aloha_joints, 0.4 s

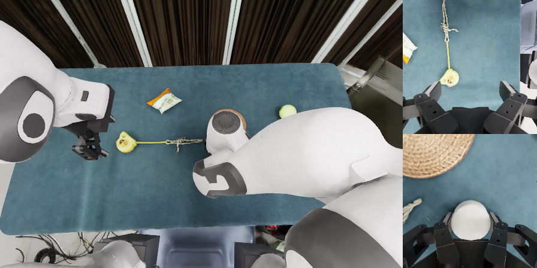R joints 18 16 8 -150 -8 165 29, 377 -54 20, -1 0 -100, -66 -75 0, 51. L joints -1 -39 3 -153 -5 113 45, 334 243 305, -1 -11 -99, -100 -6 1, 85. Camera 157 -11 818, 37 3 -93, 8 -100 0
[-0.009, -0.682, 0.050, -2.674, -0.087, 1.979, 0.790, 1.00, 0.306, 0.274, 0.142, -2.620, -0.133, 2.885, 0.503, 0.60]

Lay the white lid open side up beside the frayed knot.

[-0.068, -0.482, 0.240, -2.602, -0.394, 1.905, 0.873, 1.00, 0.258, 0.114, 0.210, -2.645, -0.033, 2.757, 0.427, 0.12]
